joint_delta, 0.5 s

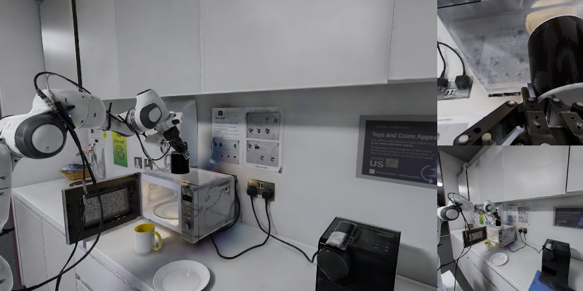R joints 0 10 6 -87 -15 129 25, 745 34 367, 55 -14 -83, 24 97 0, 10. Camera -102 -756 579, 81 57 -14, 58 -82 0

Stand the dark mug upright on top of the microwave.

R507569489567468506545490
